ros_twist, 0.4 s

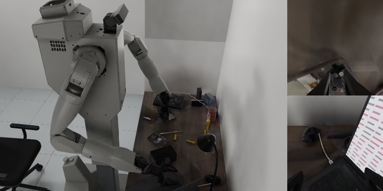R 452 -246 115, 94 -1 -35, -1 -100 0, 89. L 369 367 18, -1 1 -100, -99 -15 1, 20. Base. Camera 376 -1240 1334, -8 82 -56, 100 10 0

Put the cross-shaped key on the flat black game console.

right_twist: {linear: {x: 0.000, y: 0.000, z: 0.000}, angular: {x: 0.00, y: 0.00, z: 0.00}}
right_gripper: {position: 0.089}
left_twist: {linear: {x: 0.000, y: -0.003, z: -0.003}, angular: {x: -0.02, y: 0.00, z: -0.01}}
left_gripper: {position: 0.035}
cmd_vel: {linear: {x: 0.000, y: 0.000}, angular: {z: 0.000}}
